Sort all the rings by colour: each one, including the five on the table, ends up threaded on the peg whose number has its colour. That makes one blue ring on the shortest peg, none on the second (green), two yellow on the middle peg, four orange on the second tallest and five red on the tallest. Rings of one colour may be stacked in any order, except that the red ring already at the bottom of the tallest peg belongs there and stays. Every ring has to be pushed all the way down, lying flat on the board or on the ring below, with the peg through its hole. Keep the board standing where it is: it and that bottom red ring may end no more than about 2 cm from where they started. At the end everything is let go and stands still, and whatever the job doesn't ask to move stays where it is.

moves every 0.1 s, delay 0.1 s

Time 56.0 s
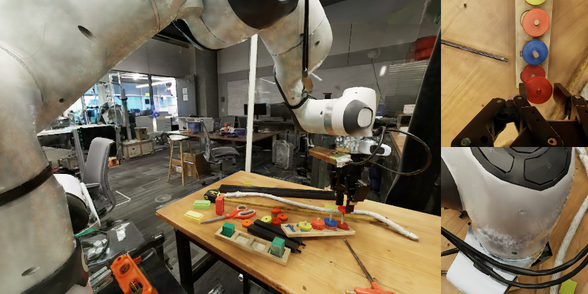C512 R593582385494600494491505599035e504463334

hold
R501502499
R501502499
R501503499
R502504499
R502505499
R502505499
R502506499
R502507499
R503509500
R504511500
R504511500
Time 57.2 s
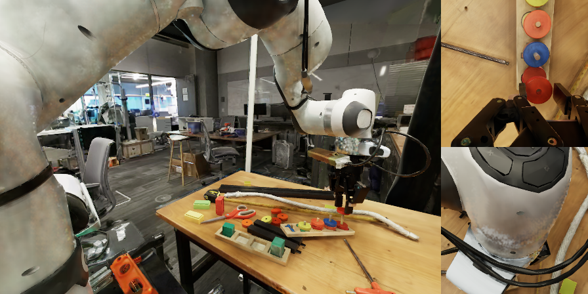C512 R592582385494600494491506599035e504463334

R505514501
R505516501
R506516501
R506517501
R506517501
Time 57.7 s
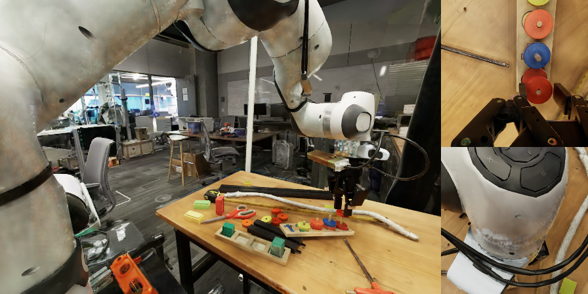C512 R591585384494600494491506599035e504464334

R507516501
R507517502
R507517502
R507516502
R507517502
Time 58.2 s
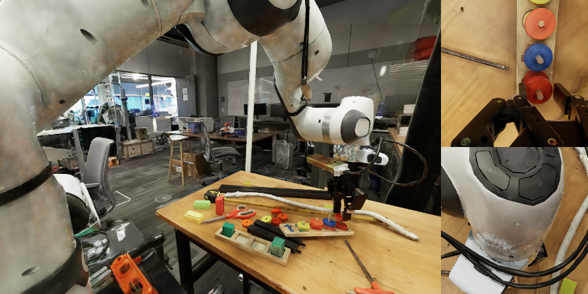C512 R591588384493600494491506599035e504465334

R508517502
R508516502
R508515502
R508514502
R509513502
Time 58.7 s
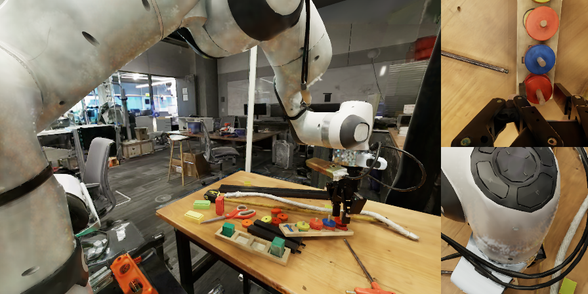C512 R590591384493600494491506599035e505467334

R509513502
R509512502
R509510502
R509509502
R509509502
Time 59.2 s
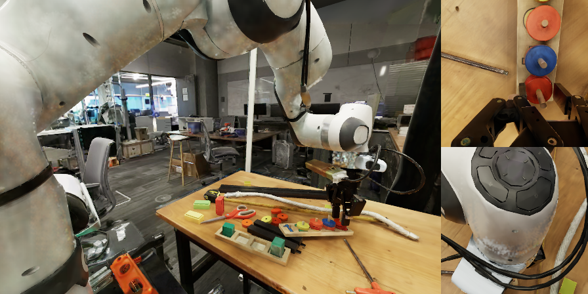C512 R590592384493600494491505599035e505467334

R509508502
R500500500500500500490
R500500500
hold
hold
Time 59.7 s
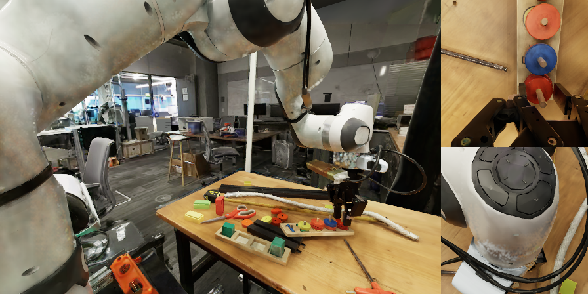C512 R592592384494600494491505599035e505468335

R498500500500500500519
R498500500500500500519
R498500500500500500519
R499499500500500500512
R499498500
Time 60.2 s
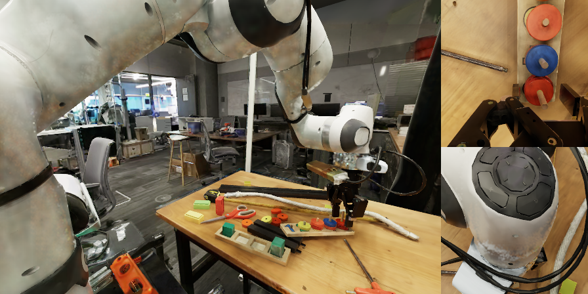C512 R591593384494600494491505599052e506468335

R499497500
R499497500
R499497500
R499497500
R499497500
R499497500
R499497500
R493493499500500501506
R487489497500500501506
R480490497501500501506
R475492497502501501500
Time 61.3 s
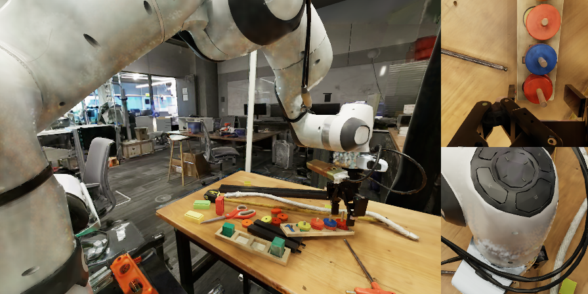C512 R591592384494600494491505599060e505467334

R474495498
R475497498503501501500
R479501499
R483504499
R485506500
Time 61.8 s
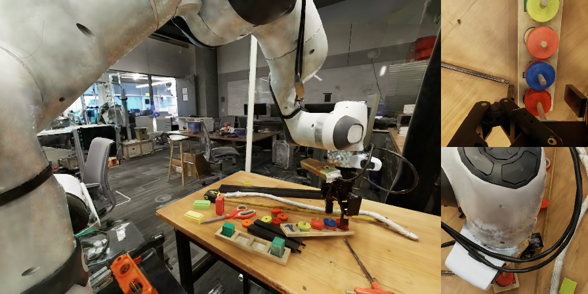C512 R586591383495600496491504600060e503462333

R487506501503501501500
R488505501
R489502501501501502500
R491500500
R492498501
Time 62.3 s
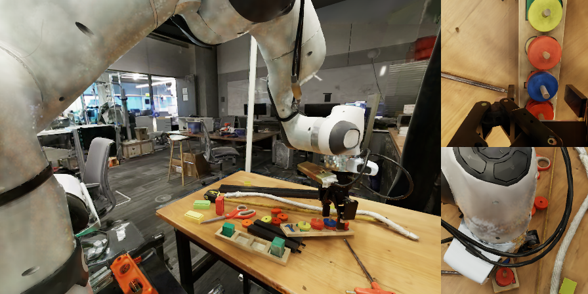C512 R583593383495600497492503600060e503461333

R493498501
R493498501
R493498501
R493498501
R495499500
R496499500
R498499499
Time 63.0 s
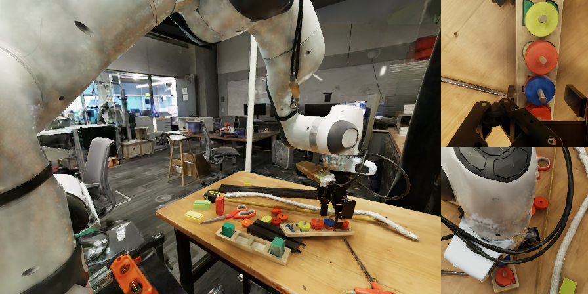C512 R582593383494600497492502600060e502460333

hold
hold
hold
hold
hold
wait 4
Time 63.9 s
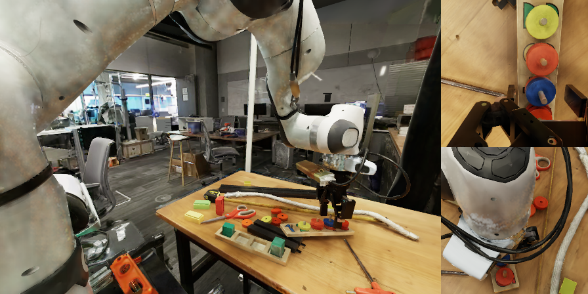C512 R581592383493600497493502600060e502460333

R501501501
R501501502
R501501502500499499460
R501501502500499499460
R501501501500499499460
R501501501500500499460
R502501500500500499461
